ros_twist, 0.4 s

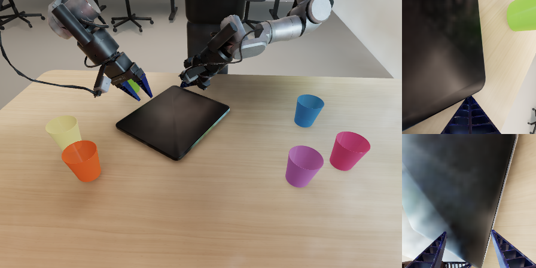R 322 -220 60, 6 50 -86, -38 -79 -49, 61. L 174 -114 15, -14 -68 -72, -47 -59 65, 0. Camera 979 -6 497, -74 -3 -67, -5 100 1

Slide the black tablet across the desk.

right_twist: {linear: {x: 0.000, y: 0.000, z: 0.000}, angular: {x: 0.00, y: 0.00, z: 0.00}}
right_gripper: {position: 0.060}
left_twist: {linear: {x: 0.018, y: -0.034, z: 0.030}, angular: {x: -0.07, y: -0.13, z: -0.07}}
left_gripper: {position: 0.000}
